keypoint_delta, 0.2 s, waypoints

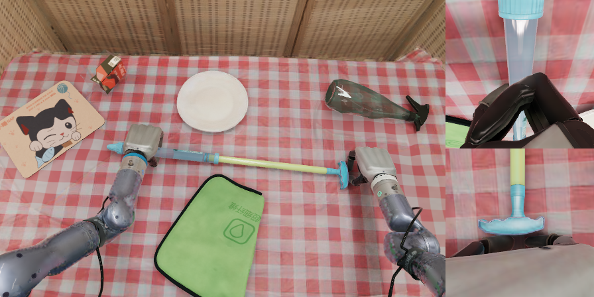R 371 854 260, -32 95 -2, 10 5 99, 13, tips -4 97 107, -20 111 139, -26 79 95, -37 81 73, -56 79 71. L -156 850 312, 34 94 -4, 10 1 100, 22, tips 13 94 114, 31 117 137, 29 79 81, 42 79 67, 57 78 57. Camera 861, 2 93 36, 100 -3 0

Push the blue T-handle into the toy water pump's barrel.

R460504504491496503491497494t500500500i500500500 L502499501499500478503500522t500500500
